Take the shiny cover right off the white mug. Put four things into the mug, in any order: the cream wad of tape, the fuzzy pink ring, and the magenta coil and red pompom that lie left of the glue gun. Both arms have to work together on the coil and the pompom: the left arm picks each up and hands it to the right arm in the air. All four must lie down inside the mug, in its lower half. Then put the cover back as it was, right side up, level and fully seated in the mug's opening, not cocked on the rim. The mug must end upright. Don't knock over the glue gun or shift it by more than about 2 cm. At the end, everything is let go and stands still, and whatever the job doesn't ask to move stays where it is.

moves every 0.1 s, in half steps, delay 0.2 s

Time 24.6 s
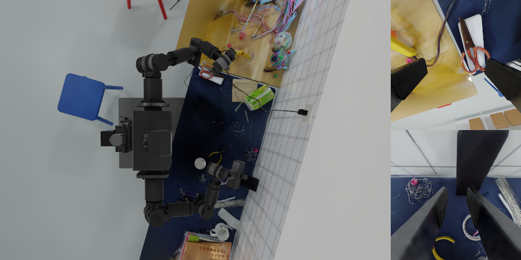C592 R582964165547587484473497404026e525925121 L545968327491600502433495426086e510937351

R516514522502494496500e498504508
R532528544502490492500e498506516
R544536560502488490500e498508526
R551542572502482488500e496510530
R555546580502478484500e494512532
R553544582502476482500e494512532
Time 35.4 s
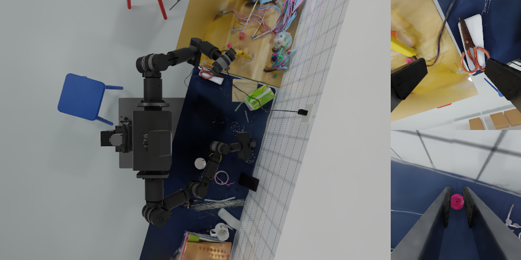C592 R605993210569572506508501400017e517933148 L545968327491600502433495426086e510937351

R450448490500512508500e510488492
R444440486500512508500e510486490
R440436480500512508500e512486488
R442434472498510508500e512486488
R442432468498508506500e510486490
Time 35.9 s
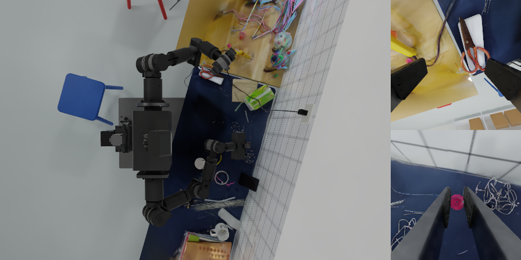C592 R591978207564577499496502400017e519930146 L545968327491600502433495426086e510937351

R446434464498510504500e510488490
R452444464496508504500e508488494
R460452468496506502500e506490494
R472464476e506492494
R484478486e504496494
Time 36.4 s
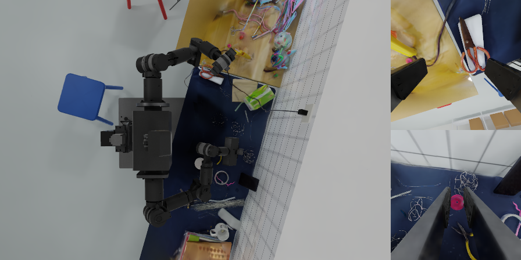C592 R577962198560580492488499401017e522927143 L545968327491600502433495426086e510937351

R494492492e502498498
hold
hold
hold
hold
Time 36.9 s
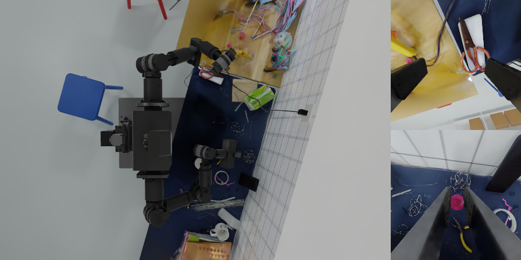C592 R575959196560580492488499401017e522926141 L545968327491600502433495426086e510937351

R504502486498504504500e502498494
R514512448496508510500e506500474
R525522396496516516500e510504442
R531530348494524522500e511504416
R525530312494528530500e507500396
R510526284500532534500e497498378
R492518272506534534500e485496364
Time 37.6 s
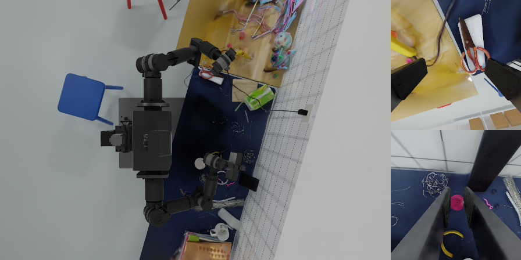C592 R581965165542588479473491404017e523926124 L545968327491600502433495426086e510937351

R472506274510532532500e471490362
R454494282514532528500e457486364
R437484300518530524500e445482372
R427474319522526518500e435480382
R423466343522524512500e431478397
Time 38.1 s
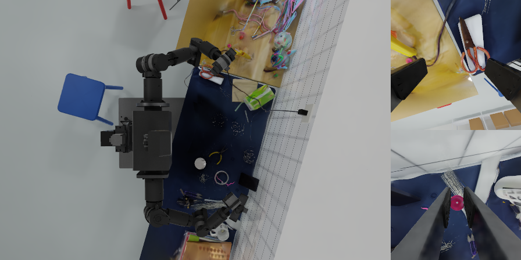C592 R572966106509598482450489414017e515924091 L545968327491600502433495426086e510937351

R427464373520520506500e433478418
R437466402518514502500e438482436
R452472434514510500500e454486456
R470482462508506500500e472490476
R488494484e490496492
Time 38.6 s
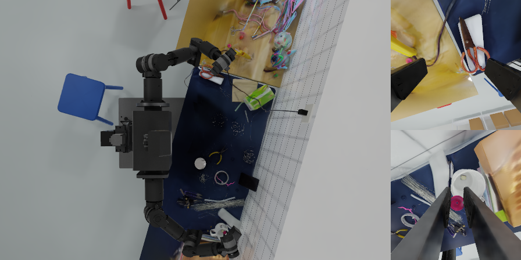C592 R554958075501600499437500422017e501919070 L545968327491600502433495426086e510937351

hold
hold
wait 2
R502516502e496508500
R504558502e482526498
R500602500e466542496
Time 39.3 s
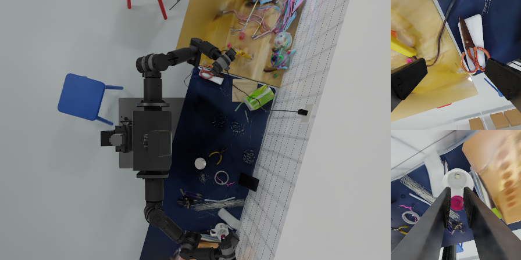C592 R553957073502600500437501422017e496920068 L545968327491600502433495426086e510937351

R492622500e456550496
R486612500e458542498
R486574500e470526498
R494528500e488510500
R498506500
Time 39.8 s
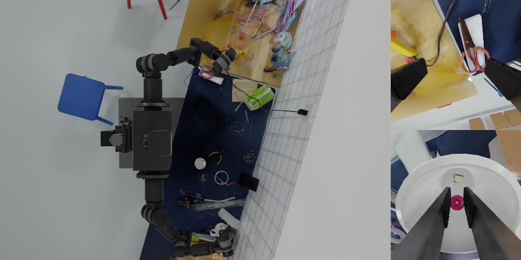C592 R551984073500600500437500423017e489928067 L545968327491600502433495426086e510937351

hold
hold
hold
R500500500500500500514
R500500500500500500509
hold
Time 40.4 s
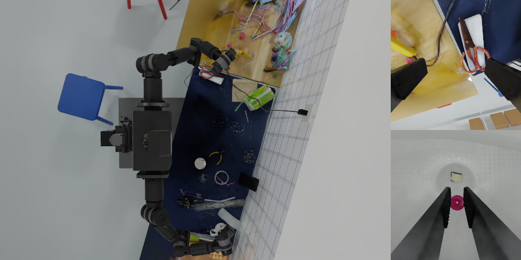C592 R551985073500600500436500423025e488929067 L545968327491600502433495426086e510937351

hold
hold
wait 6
R504470500e512490500
R510402498e536464502
R506356496e550444502
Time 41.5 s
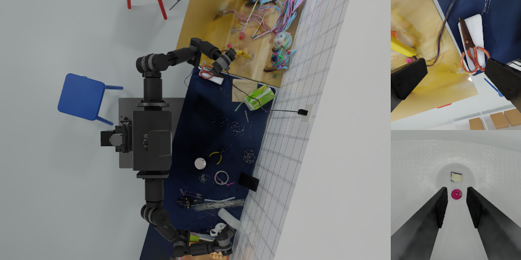C592 R551982073500600500436500423026e490928067 L545968327491600502433495426086e510937351

R502378498e538452502
R502446500e516478500
R500490500
hold
hold
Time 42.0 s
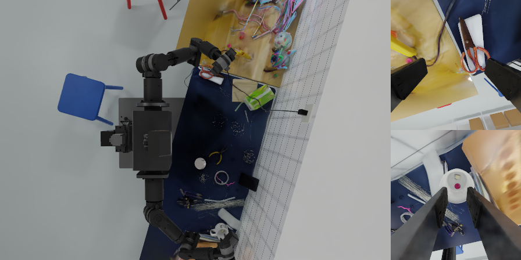C592 R553959073502600500437501422026e496920067 L545968327491600502433495426086e510937352

hold
L500500502500496500500e500498502
L502500510500488502500e498494508
L502502518502476506500e498488518
L504502526502462506500e496480526
L506502534502452508500e494476532
L504502542504446510500e492472536
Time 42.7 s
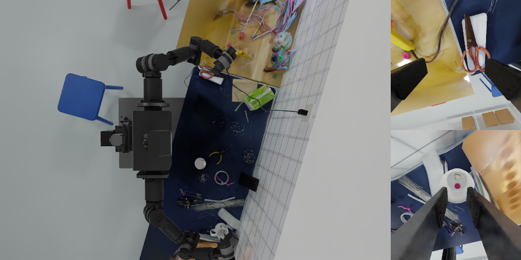C592 R553959073502600500437501422026e496920067 L545969330488599501444494418086e510935354

L506500546504438510500e490468540
L506496550504430510500e488464542
L506494554502426510500e484462544
L506490554502424508500e482462542
L506488554502424508500e480460540
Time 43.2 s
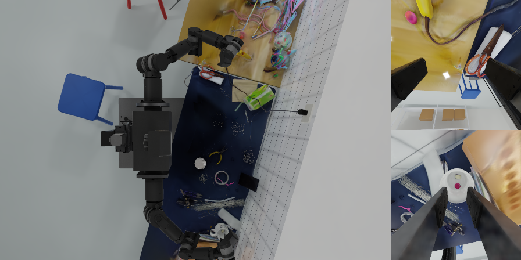C592 R553959073502600500437501422026e496920067 L546969342479598494500494400086e507927364

L508486552500426510500e480460536
L508484550500428508500e482462532
L508482546500434506500e480466530
L508484540498442506500e482470524
L506486536498452506500e484474520
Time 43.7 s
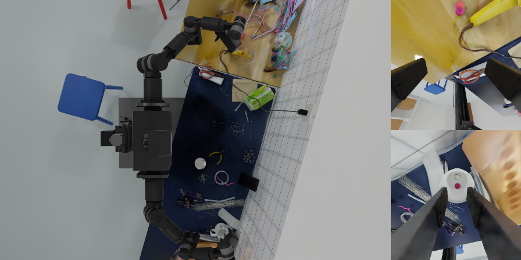C592 R553959073502600500437501422026e496920067 L548966356480596480565498424086e502917374

L504488526498466504500e488482514
L502492514500480500500e492490508
L502498504500492500500e496498504
hold
hold
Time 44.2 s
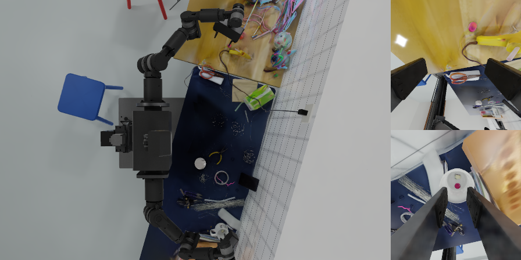C592 R553959073502600500437501422026e496920067 L550962363485595473587499450086e499912378

hold
hold
L506512502504496500500e500506498
L522540508516482498500e502520494
L540570514528470496500e504536486
L552586514532466492500e506544482
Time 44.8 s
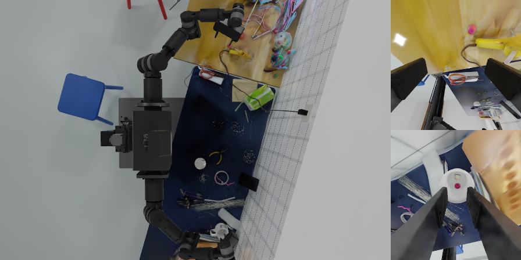C592 R553959073502600500437501422026e496920067 L551964364487596475589500454086e499913377

L554582512532466488500e502546480
L546566504524472486500e500542482
L528540500514484490500e498528490
L510516498504496496500e498510496
L502504500
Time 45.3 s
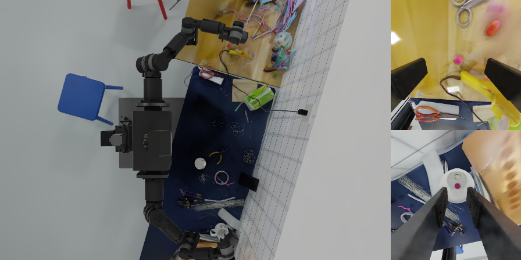C592 R553959073502600500437501422026e496920067 L564984367500600499599500483086e499923373

hold
hold
hold
L500510500500498500460
L500520500500498500460
L500514500500500500474
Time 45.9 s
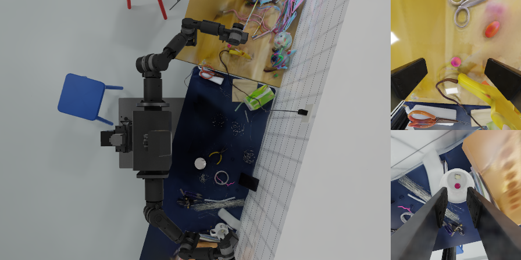C592 R553959073502600500437501422026e496920067 L565985366501600499599499483063e499924373

L500512500500500500487
L500516500
L498516500
L498516500
L500514500
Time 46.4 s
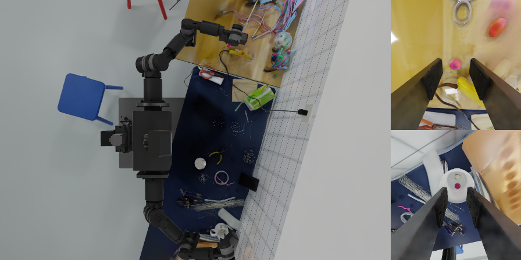C592 R553959073502600500437501422026e496920067 L565989366501600499599499484039e498926373

L500512500
L500512500
L500508500
L500506500
L500508500
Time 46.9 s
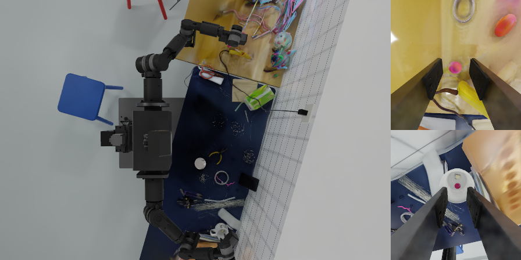C592 R553959073502600500437501422026e496920067 L565992366501600499599499484038e498927372

L500508500
L500508500
L500506500
L500506500
L500506500
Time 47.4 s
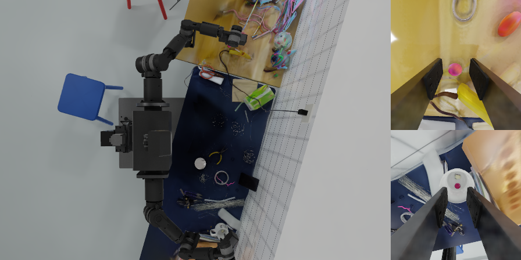C592 R553959073502600500437501422026e496920067 L565994366501600499599499484038e498928372

L500506500
L500504500
L498504500
L498506500
L500506500
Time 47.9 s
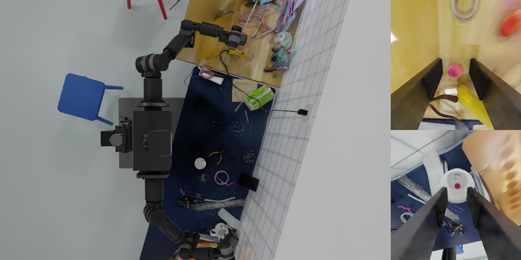C592 R553959073502600500437501422026e496920067 L565995366501600499599499484038e498928372

L500504500
L500504500
L500506500
L500506500
hold
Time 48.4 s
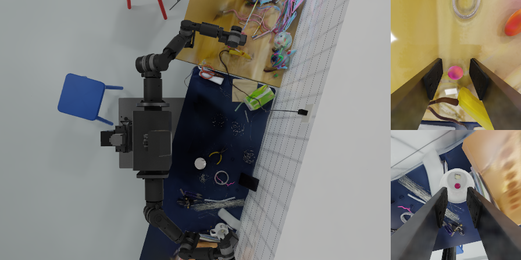C592 R553959073502600500437501422026e496920067 L565997366501600499599499484038e497929372

hold
hold
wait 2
L500500500500500500477
L500500500500500500477
L500500500500500500492
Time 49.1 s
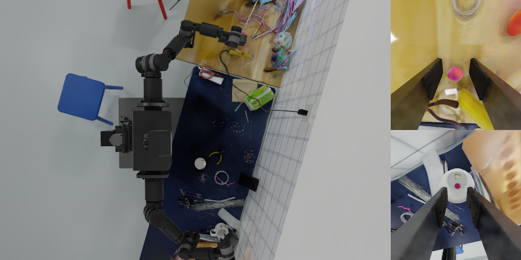C592 R553959073502600500437501422026e496920067 L565997366501600499599499484023e497929372

L500500500500500500494
L500500500500500500494
L500500500500500500494
L500500500500500500504
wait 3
L498478494498506500500e500490506
L484422478492518500500e498468520
L464366466488532502500e494444532
L442346466490542502500e490432536
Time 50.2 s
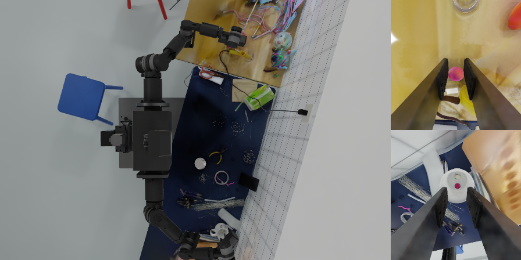C592 R553959073502600500437501422026e496920067 L563991363500600496597499477021e497926373

L432364476494542502500e484438532
L448414490498528504500e488458520
L480466496500510502500e496484506
L496494500
hold
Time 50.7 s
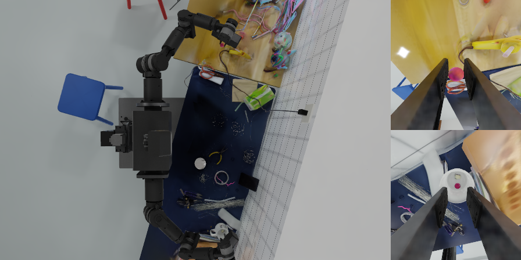C592 R553959073502600500437501422026e496920067 L550963359497600492587499452021e495914380

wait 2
L506504486496500498500e504504498
L524518442486502498500e516512486
L545534384474504498500e536520470
L557538330466504498500e552528454
L558534284458504502500e564530436
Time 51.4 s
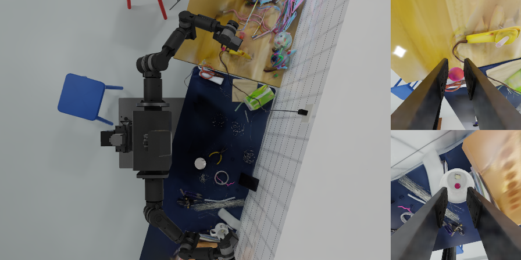C592 R553959073502600500437501422026e496920067 L555966346498598482586493450021e499917375

L550522246452504504500e571528423
L536506220452504506500e573526407
L516486210452504508500e573518395
L496470212456504512500e565508388
L474458228462504514500e559498384
